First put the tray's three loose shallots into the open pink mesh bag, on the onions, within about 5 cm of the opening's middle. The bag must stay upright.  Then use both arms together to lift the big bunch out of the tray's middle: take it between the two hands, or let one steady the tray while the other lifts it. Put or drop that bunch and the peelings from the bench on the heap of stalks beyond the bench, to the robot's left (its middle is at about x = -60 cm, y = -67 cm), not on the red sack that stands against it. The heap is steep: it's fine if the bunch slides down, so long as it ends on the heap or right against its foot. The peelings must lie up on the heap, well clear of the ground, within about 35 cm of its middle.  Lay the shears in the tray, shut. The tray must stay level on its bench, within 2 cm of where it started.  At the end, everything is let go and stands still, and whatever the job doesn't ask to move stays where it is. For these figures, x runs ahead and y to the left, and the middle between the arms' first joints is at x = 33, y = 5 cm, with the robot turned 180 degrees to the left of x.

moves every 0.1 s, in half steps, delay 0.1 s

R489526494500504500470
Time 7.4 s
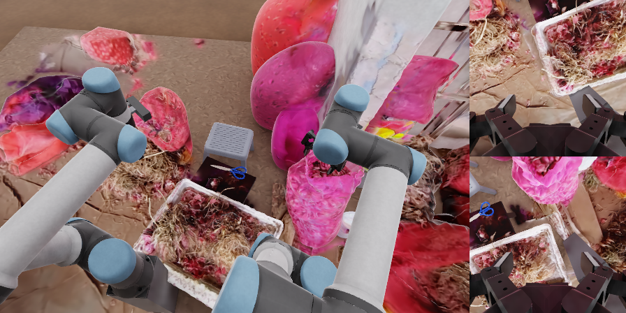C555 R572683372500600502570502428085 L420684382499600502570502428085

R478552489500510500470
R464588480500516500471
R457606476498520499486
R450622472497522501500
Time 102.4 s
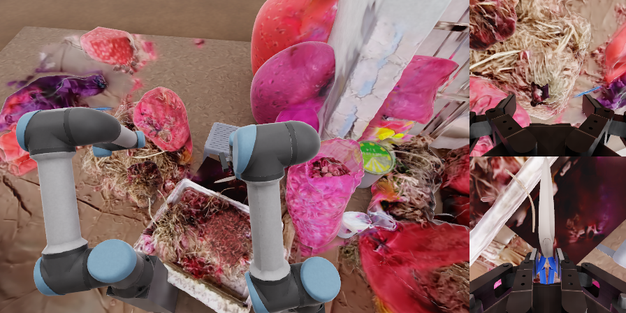C555 R510791418502600499468501595022 L338785480476587543405470508085

R540510362501448498490
R540510362501448498490
R540510362499450497490
R538510361499450497490
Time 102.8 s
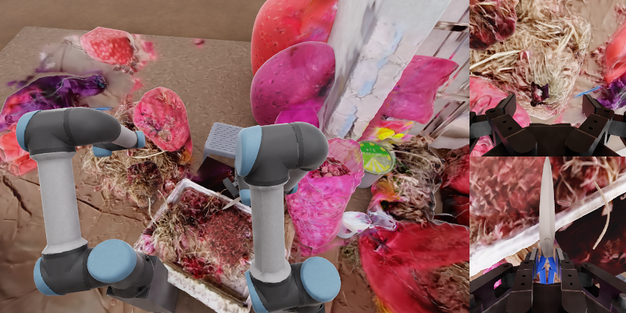C555 R518793389503600500436502577022 L338785480476587543405470508085

R538510361499450497490
R539510359501450498490
R539512365501452498490
R538514367499454497490
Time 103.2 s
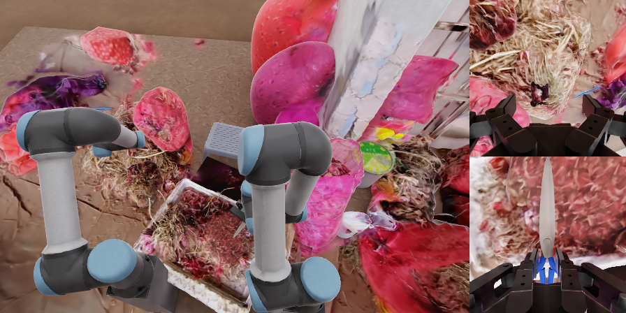C555 R524795366504600502417502556022 L338785480476587543405470508085

R528530398497464497490
R521546423499472497490
R512560462498486499490
R507562479498494499490
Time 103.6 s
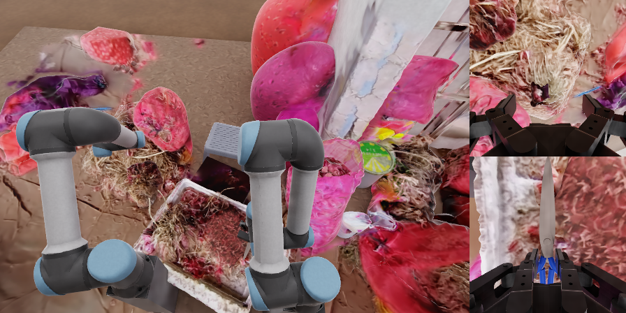C555 R529800349504600503407503537022 L338785480476587543405470508085

R501548496
R501534496
R501522498
R501522498
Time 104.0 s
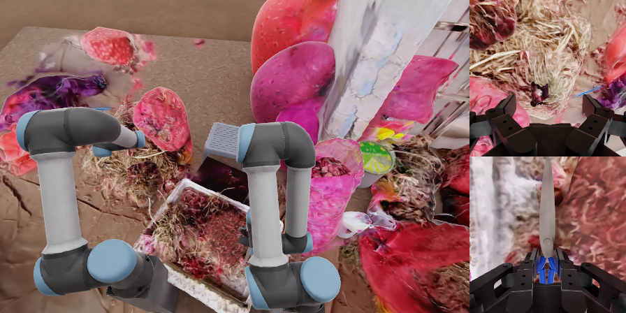C555 R529808348504600502407503536022 L338785480476587543405470508085

R501516498
R501510496
R501504498
R501504498
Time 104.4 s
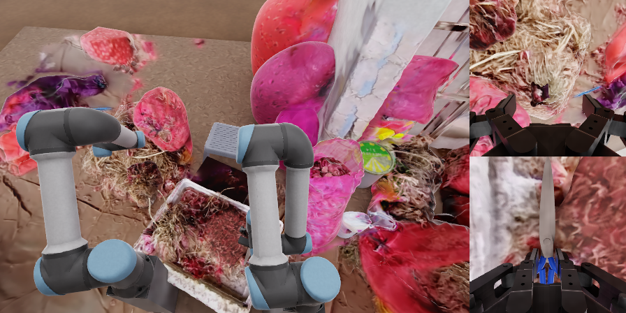C555 R529810348504600502407503536022 L338785480476587543405470508085

hold
hold
hold
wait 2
R501500498500500500520
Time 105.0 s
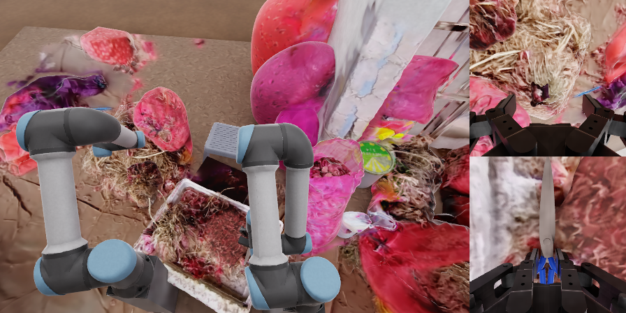C555 R529810348505600502407504536022 L338785480476587543405470508085

R501498498500500500520
R501498498500500500520
R500498500500500500513
R500480500
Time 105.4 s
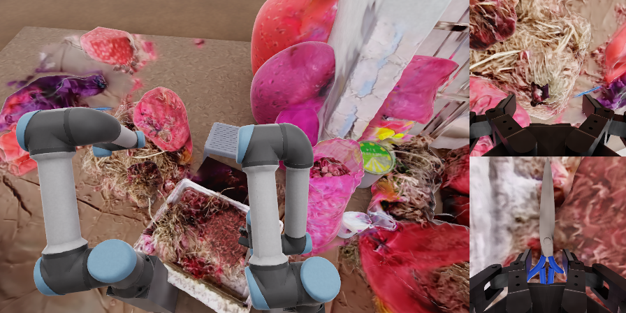C555 R529810348505600502407504536041 L338785480476587543405470508085

R500464500
R499432508
R498414518500504500500
R497392543499512502500
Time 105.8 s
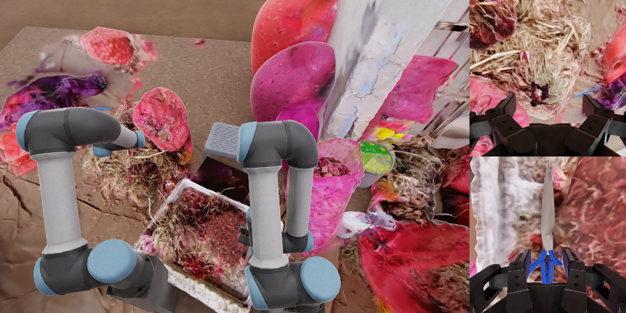C555 R529800349505600501407504536041 L338785480476587543405470508085

R494386563501520504500
R494380578501524504500
R493382580501524504500
R493390575501522504500
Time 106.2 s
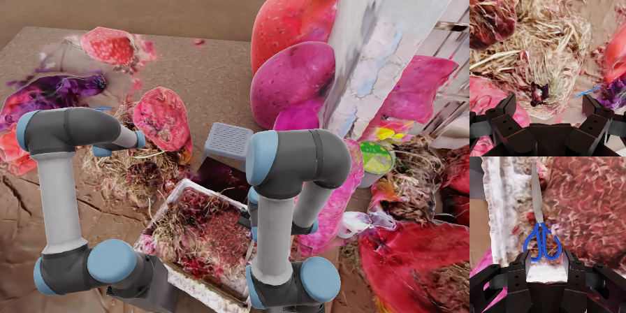C555 R528782359503600500411503546041 L338785480476587543405470508085

R493402569501520504500
R496426551501516504500
R497442541501512503500
R500470521501506503500
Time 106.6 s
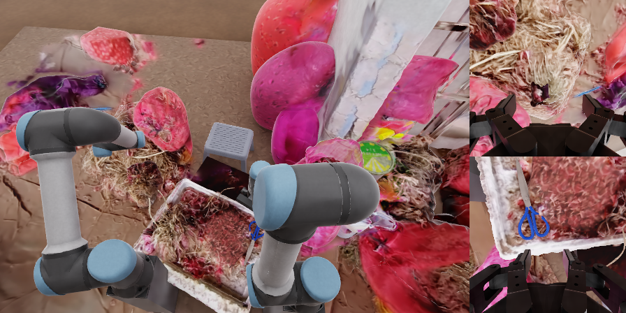C555 R527766370501600499417501556041 L338785480476587543405470508085

R498486512
hold
hold
hold
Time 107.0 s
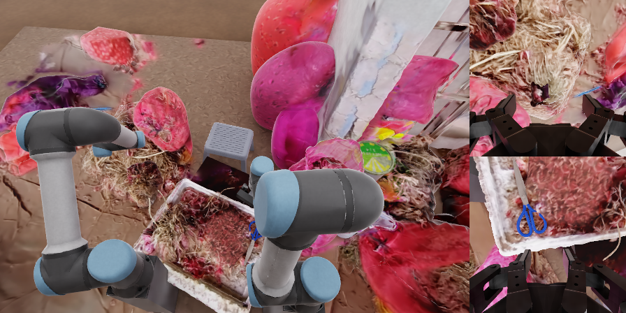C555 R527763372500600499418501557041 L338785480476587543405470508085

hold
hold
hold
hold
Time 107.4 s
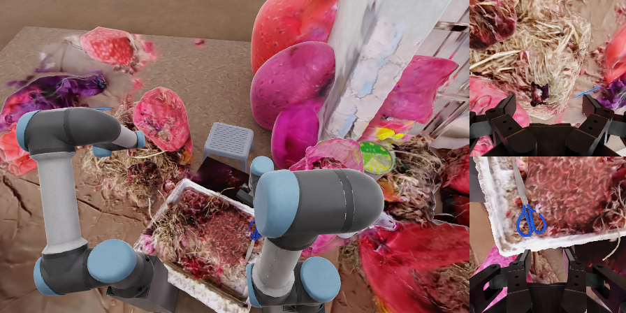C555 R527763372500600499418500557041 L338785480476587543405470508085

hold
hold
hold
hold
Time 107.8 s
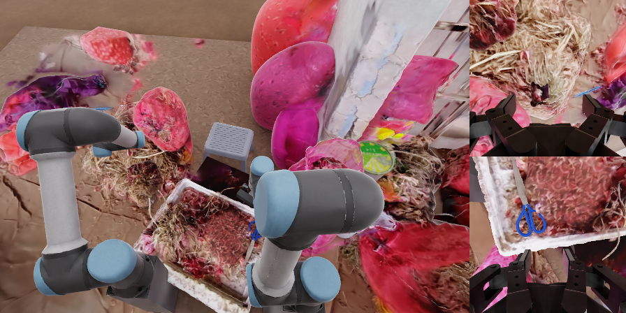C555 R527763372500600500418500558041 L338785480476587543405470508085

hold
hold
hold
hold
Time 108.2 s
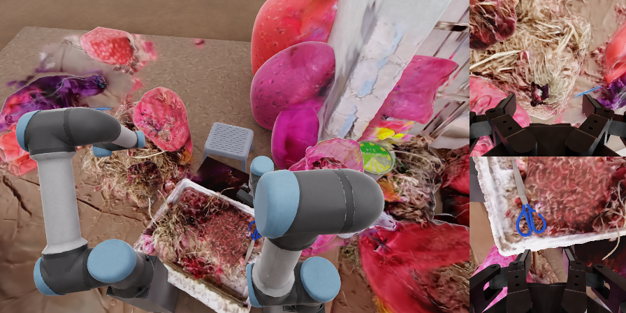C555 R527763372500600500418500558041 L338785480476587543405470508085

done
